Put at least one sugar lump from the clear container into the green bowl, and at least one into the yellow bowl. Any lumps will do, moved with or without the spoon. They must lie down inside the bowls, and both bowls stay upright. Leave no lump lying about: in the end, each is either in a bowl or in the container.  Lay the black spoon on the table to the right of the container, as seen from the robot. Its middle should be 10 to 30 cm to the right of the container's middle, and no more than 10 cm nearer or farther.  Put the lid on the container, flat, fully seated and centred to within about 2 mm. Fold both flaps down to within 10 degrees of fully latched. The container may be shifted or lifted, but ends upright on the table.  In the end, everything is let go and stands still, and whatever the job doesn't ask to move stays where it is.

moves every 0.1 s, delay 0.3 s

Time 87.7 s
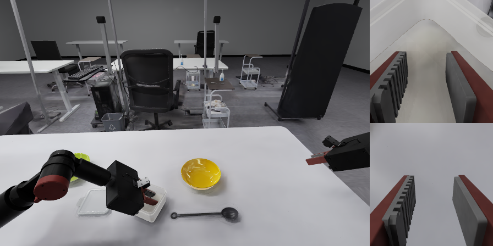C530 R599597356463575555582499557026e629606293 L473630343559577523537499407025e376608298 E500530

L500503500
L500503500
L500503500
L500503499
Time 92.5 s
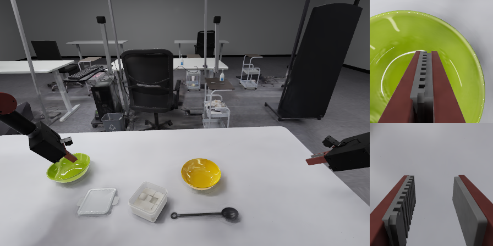C530 R599597356463575555582499557026e629606293 L390618378531591527564501423000e362588301 E500530

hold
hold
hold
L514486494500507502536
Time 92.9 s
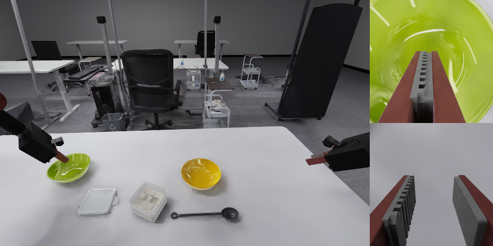C530 R599597356463575555582499557026e629606293 L385618377531591527565500424000e360587300 E500530

L529472488499515505536
L519481493500510503527
L504495499500502500515
hold
hold
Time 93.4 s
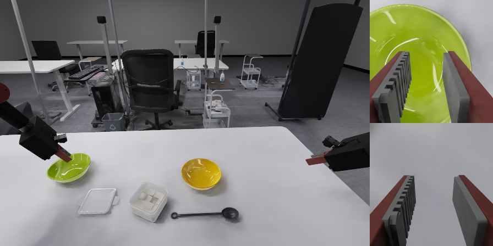C530 R599597356463575555582499557026e629606293 L392611375531592522555502416027e362583303 E500530

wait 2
L512503499500504501500e505501503
L543510494498514504500e520502512
L579516484496526507500e540502522
L603516473495535509500e556501526
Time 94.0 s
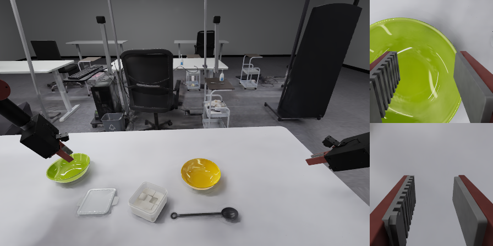C530 R599597356463575555582499557026e629606293 L393611374531593521553502415036e365583305 E500530

L612513462497541511500e568497526
L607508454499542512500e571495520
L591503453501538512500e567492513
L568500459502531510500e554491507
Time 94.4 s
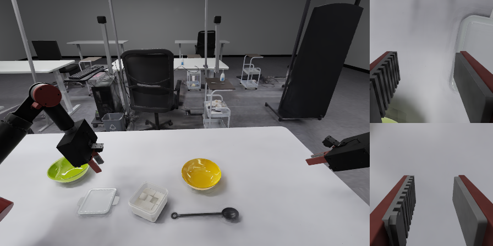C530 R599597356463575555582499557026e629606293 L427618366525597504513500401036e382583312 E500530

L539499474502519506500e533494503
L514499490501506502500e513498501
L502500499
hold
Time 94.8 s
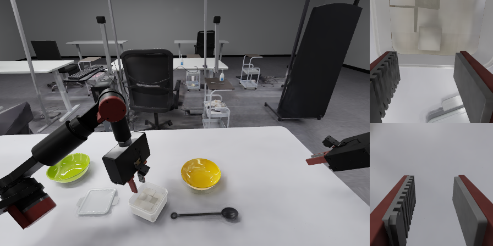C530 R599597356463575555582499557026e629606293 L462619348509599496462499407036e406580317 E500530

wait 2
L499508500e499505499
L497522500500499500500e495514497
L497525500e494516496
L498513500e497508498
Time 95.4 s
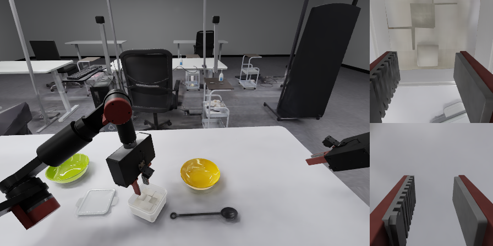C530 R599597356463575555582499557026e629606293 L463619347508600496460500408036e409581317 E500530

L499503500
hold
hold
hold
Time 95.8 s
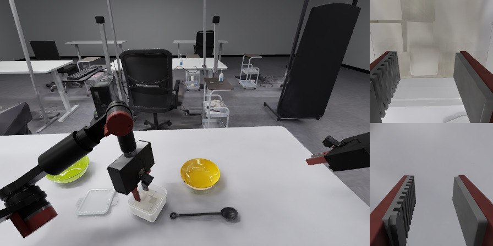C530 R599597356463575555582499557026e629606293 L462626347508600496461499408036e407585316 E500530

L500502500
L500503500
L500503500
L500503501
L500503501e507508497
L500503500e507509497
L500503500
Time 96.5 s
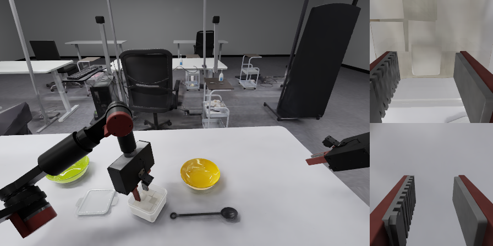C530 R599597356463575555582499557026e629606293 L462626347508600496461500408036e407585316 E500530

L500503500
L500502500
L500502500
L500503500
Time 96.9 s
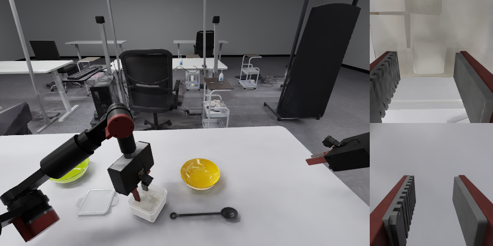C530 R599597356463575555582499557026e629606293 L462628348507600497461500408036e408588315 E500530

L500502500
L500502500e505506498
L500503500e506507497
L500503499
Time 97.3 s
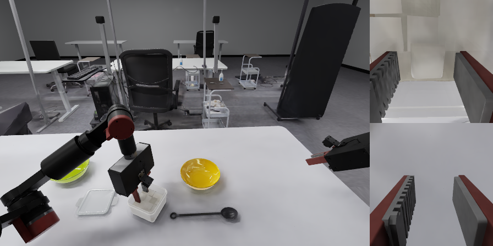C530 R599597356463575555582499557026e629606293 L462629347508600496461500408036e408589315 E500530

L500502500
L500500500
L500500500
hold
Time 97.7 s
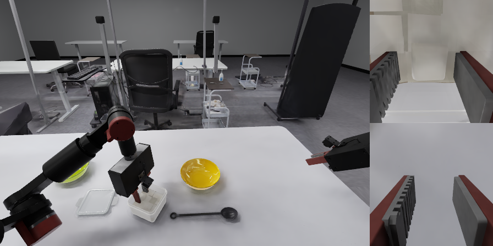C530 R599597356463575555582499557026e629606293 L462629348508600497461500408036e409590314 E500530

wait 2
L500499500
L500499500500500500495
L500500500500499500495
L500500500500499500489
L500500500500500500489
L500500500500500500489
L500500500500500500489
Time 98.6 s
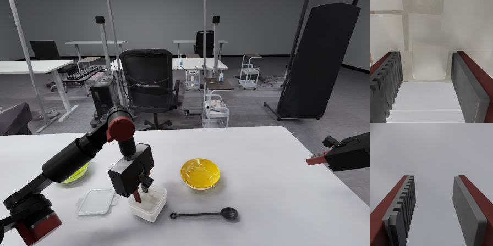C530 R599597356463575555582499557026e629606293 L462629348508600497461500408030e409590314 E500530

L500500500500500500490
L500500500500500500492
L500500500500500500495
L500500500500500500495
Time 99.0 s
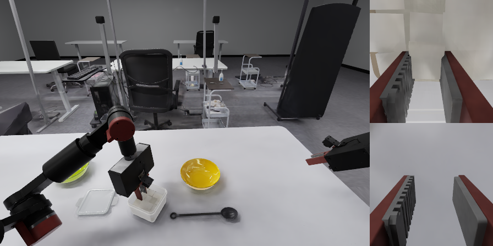C530 R599597356463575555582499557026e629606293 L462629348508600497462501408016e409590314 E500530

L500500500500500500505
hold
hold
hold
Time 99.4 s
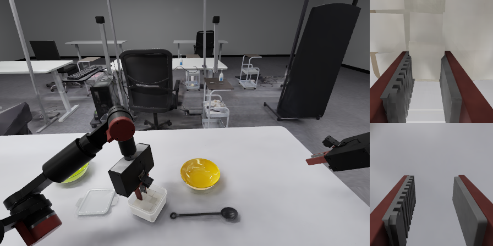C530 R599597356463575555582499557026e629606293 L462629348508600497462501408016e409590314 E500530

L500490500
L500480500
L500472500
L500469500
L488469506501492499500
L476471511501484497500e493495501
L484485507500491498500e497500500
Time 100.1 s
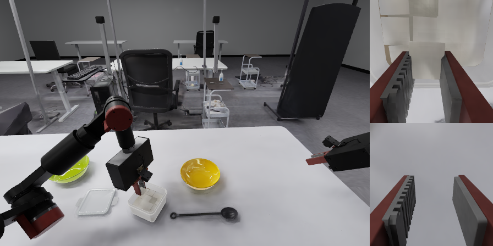C530 R599597356463575555582499557026e629606293 L462621348508600497461500408016e410586316 E500530

L497497501
hold
hold
hold
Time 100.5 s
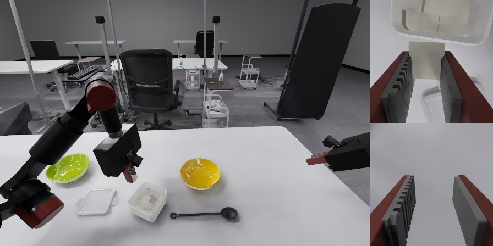C530 R599597356463575555582499557026e629606293 L455611350510599499475502403016e409582317 E500530

L493502506500496499500e494501500
L472505521499486497500e478503499
L444509537498474494500e460505497
L417511547499464492500e445506492
L396510549500459492500e438504487
L386507542501459493500e439500483
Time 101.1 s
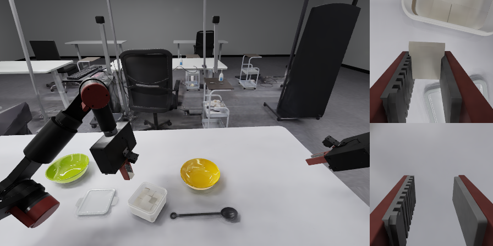C530 R599597356463575555582499557026e629606293 L448613356515599499488501401016e403583316 E500530

L388502531503463494500e445498480
L406499518504471496500e457498481
L441498508502482498500e474498487
L477499502501493499500e490499495
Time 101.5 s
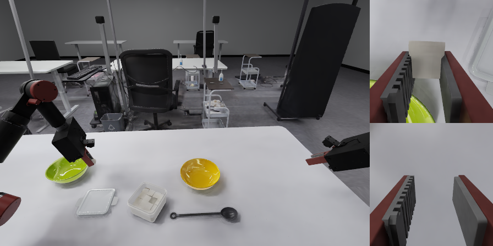C530 R599597356463575555582499557026e629606293 L405617374524597511545499411016e379584311 E500530

L496500501
hold
hold
hold
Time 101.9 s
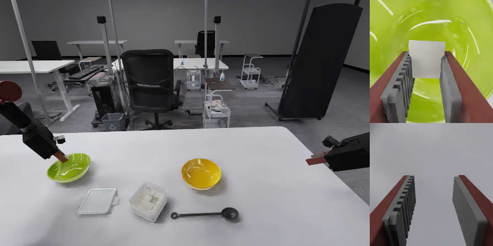C530 R599597356463575555582499557026e629606293 L383617378522596519565500424016e368583306 E500530

hold
L503516503e502508498
L508546507e505525494
L508552505e506527492
L504528501e503514496
L501506500
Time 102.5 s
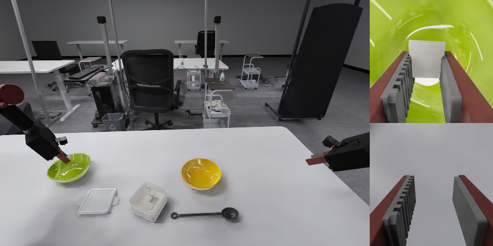C530 R599597356463575555582499557026e629606293 L385622379523595520565500424016e369586306 E500530

hold
hold
hold
hold
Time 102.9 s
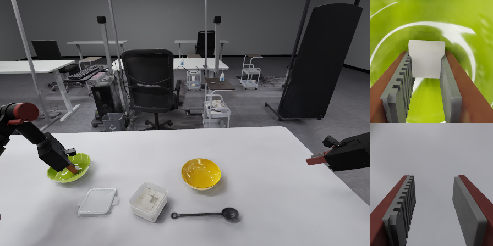C530 R599597356463575555582499557026e629606293 L387633380523595519564499423016e370592304 E500530

L500485500
L500470500
L500465500
L500464500
L500479501
L500494501
hold
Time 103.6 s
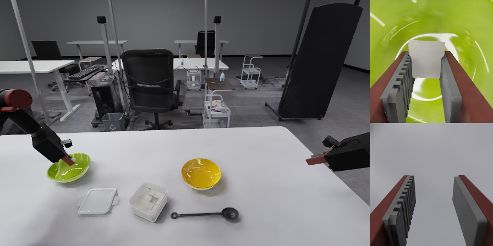C530 R599597356463575555582499557026e629606293 L386621380523595520565500424016e370586306 E500530

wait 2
L498500497e498501499
L492500492e494504496
L492501492e494504495
L496501496e497501498
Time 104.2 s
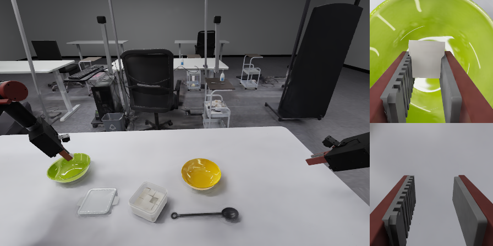C530 R599597356463575555582499557026e629606293 L386617380523595520565501424016e370583307 E500530

hold
hold
hold
hold
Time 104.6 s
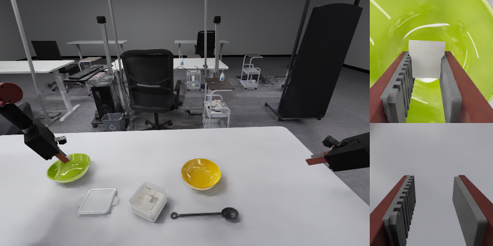C530 R599597356463575555582499557026e629606293 L384617378523595520564500424016e369585306 E500530

L501515503e501507498
L504543506e504522494
L505549505e504525493
L503526501e502512496
L501505500
hold
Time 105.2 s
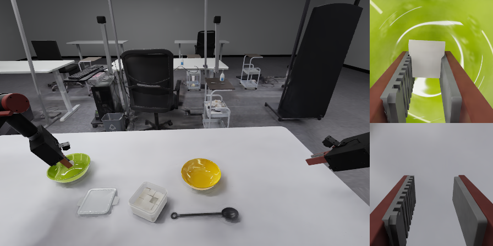C530 R599597356463575555582499557026e629606293 L385628379523595520565500424016e369589305 E500530

hold
hold
L500500500500500500514
L500500500500500500511
L500500500500500500505
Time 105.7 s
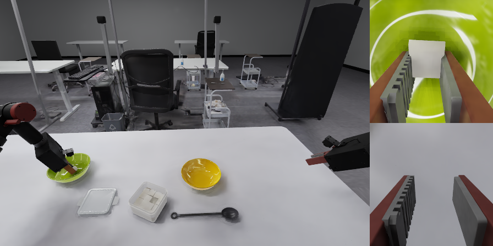C530 R599597356463575555582499557026e629606293 L385633379523595519565499424016e369592303 E500530

hold
hold
hold
L500483500
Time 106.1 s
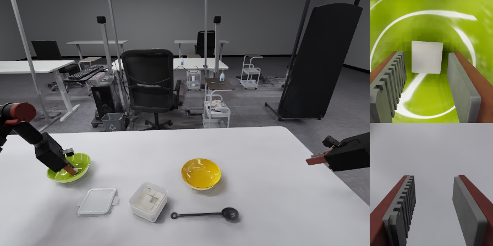C530 R599597356463575555582499557026e629606293 L385633379523595519565499424028e369592304 E500530

L500466500
L510460486500508500520
L520460471500516499520
L512478481500510499512
L502496496
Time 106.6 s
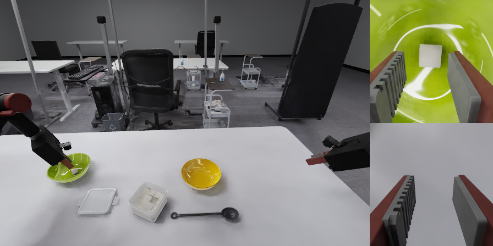C530 R599597356463575555582499557026e629606293 L386623378523595519563500422032e369588305 E500530

hold
hold
hold
R496502502e497501501
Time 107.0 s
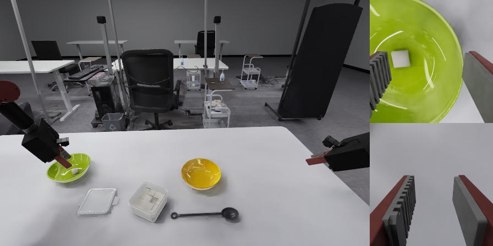C530 R599597356463575555582499557026e629606293 L391615372527595516553499415048e369586306 E500530

R485507506498501502500e489503505
R471513511495503503500e478504509
R454519515492503503500e465506514
R439523516491503503500e455506515
R425525514491504502500e445507514
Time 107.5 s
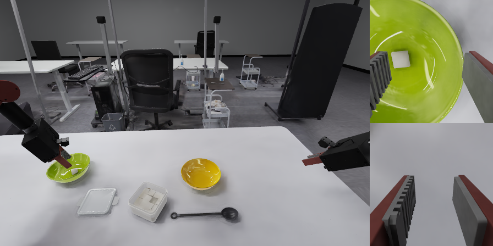C530 R595600358463576553583502555026e626607294 L391615372527595516553499415048e369586306 E500530

R415525509491504501500e437505511
R406523502493503499500e431503506
R401519494495503497500e427500500
R400514486497503496500e426496494
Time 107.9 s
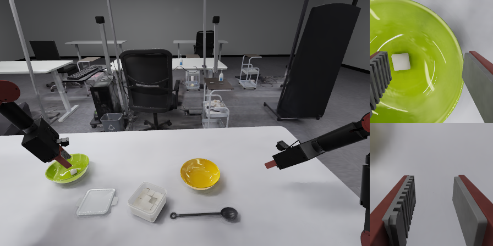C530 R568611364463582545587513548026e605610299 L391615372527595516553499415048e369586306 E500530

R400507479500503496500e426493487
R404499472503503496500e430491481
R410492467506502496500e435489476
R419486464509502497500e442488473
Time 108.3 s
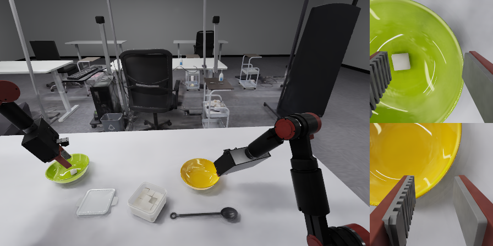C530 R526618362469586541590512541026e575610298 L391615372527595516553499415048e369586306 E500530

R430482463510502499500e451488471
R441479465510500500500e459488472
R454480471509500500500e469489476
R468484477507500501500e478491482
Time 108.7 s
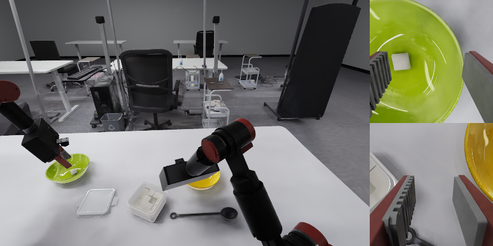C530 R490615349476583551593504537026e549605289 L391615372527595516553499415048e369586306 E500530

R482490486504500501500e488495489
R493497494e495497496
hold
hold
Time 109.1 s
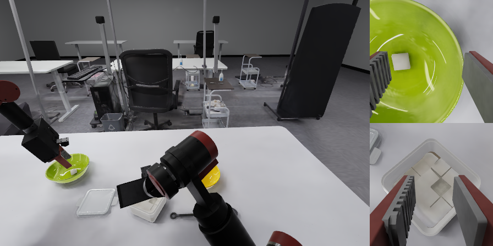C530 R471607337475576560593500538026e536601280 L391615372527595516553499415048e369586306 E500530

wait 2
R495510508e506501506
R488537523501499500500e519506519
R491561534500500499500e531510527
R499553529499502499500e526506522
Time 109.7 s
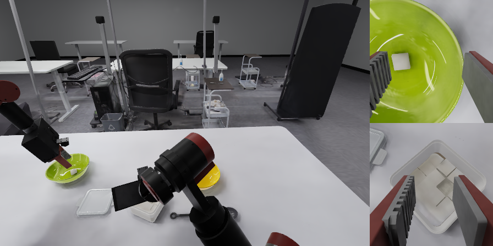C530 R470607337475576561593501538025e537601280 L391615372527595516553499415048e369586306 E500530

R502524513e512503510
R502505503
hold
hold
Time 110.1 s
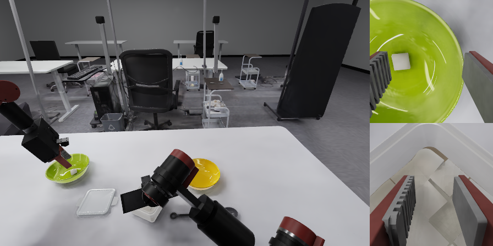C530 R468627348477576560593500536025e545604288 L391615372527595516553499415048e369586306 E500530

hold
R499501499
R498502498
R498502498
R498502499500499500500e496508489
R499502499e495509487
R499503498
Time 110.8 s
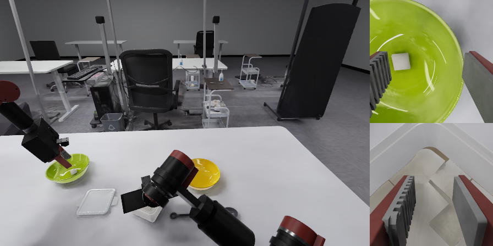C530 R468628348477576561593500536025e546604288 L391615372527595516553499415048e369586306 E500530

R499503499
R500503500
R500503500
R500503500e498506493
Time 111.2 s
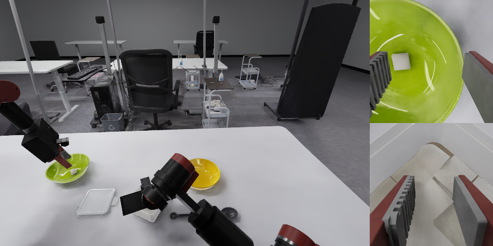C530 R467629348476576561593500537025e544606285 L391615372527595516553499415048e369586306 E500530

R500503500e498506492
R500504500
R500504500
R500503500
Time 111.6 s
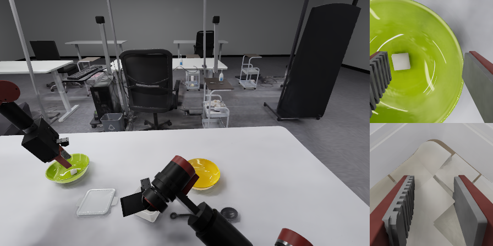C530 R467630348476576561593500537025e544607284 L391615372527595516553499415048e369586306 E500530

R501503500
R501504500
R500500500
R500500500
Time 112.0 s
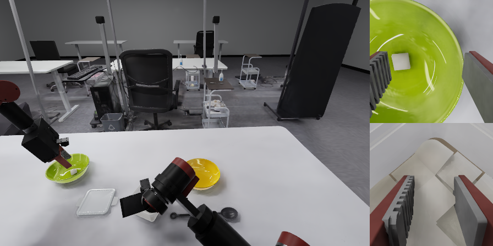C530 R466630348475575561593500537025e543608283 L391615372527595516553499415048e369586306 E500530

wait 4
R500500500500500500495
R500500500500500500495
R500501499500500500489
R500500499500500500489
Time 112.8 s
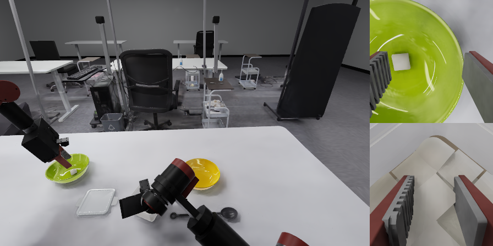C530 R466630348475575561593500538025e543608282 L391615372527595516553499415048e369586306 E500530

R500500500500500500491
R500501500500500500492
R500500500500500500495
R500500500500500500495
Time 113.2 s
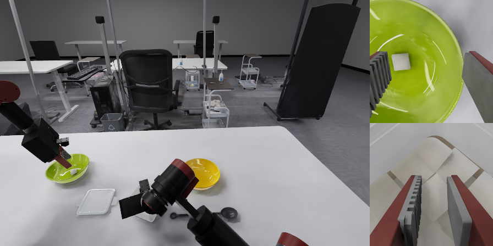C530 R466630347475575561593500538016e543608282 L391615372527595516553499415048e369586306 E500530

R500500500500500500505
hold
hold
hold
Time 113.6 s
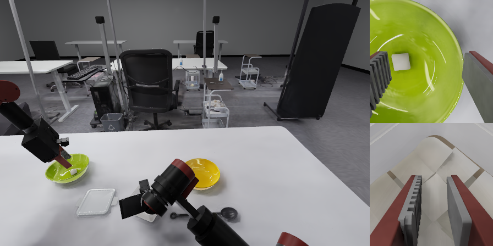C530 R466631347475575561593500538016e543608282 L391615372527595516553499415048e369586306 E500530

R500490500
R500480500
R500472500
R500466500
R514466506493498497500
R527468513486497494500e493464517
R517481509492499497500e494479506
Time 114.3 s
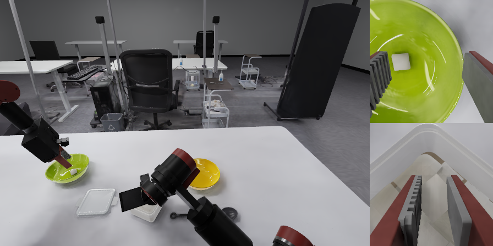C530 R467623348476576561593500537016e542603285 L391615372527595516553499415048e369586306 E500530

R502493501
hold
hold
hold
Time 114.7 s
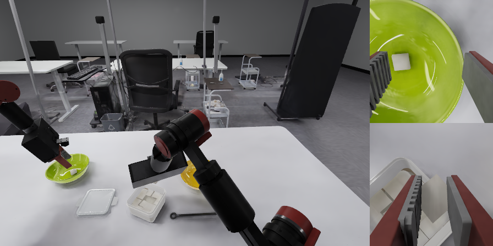C530 R474613351478583551592500539016e540593290 L391615372527595516553499415048e369586306 E500530

R505500504499500500500e502500502
R518499513498499499500e505501504
R535499523498499498500e510504507
R550501529497499498500e515506509
R559504531495499498500e517507510
R564506529495500498500e518506510
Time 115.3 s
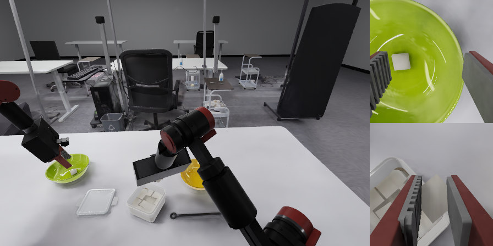C530 R479612354479585549591500541016e541594290 L391615372527595516553499415048e369586306 E500530

R562508524495501498500e517507509
R550509517496501499500e514505506
R531506510e509504504
R512502504e504501502
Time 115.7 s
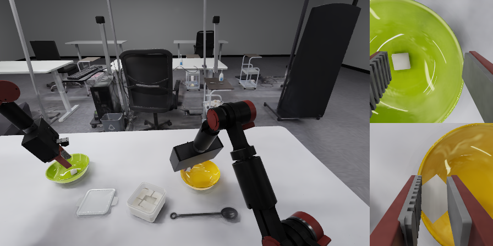C530 R504614366481588543591499543016e548596294 L391615372527595516553499415048e369586306 E500530

R502501501
hold
hold
hold
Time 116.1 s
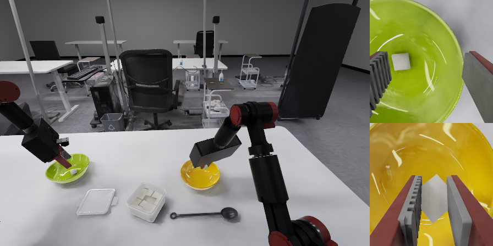C530 R516616370482590541591500541016e552599296 L391615372527595516553499415048e369586306 E500530

R496514503e505505501
R488544508e515518499
R487551506e517521498
R495526502e508509499
R500506500
hold
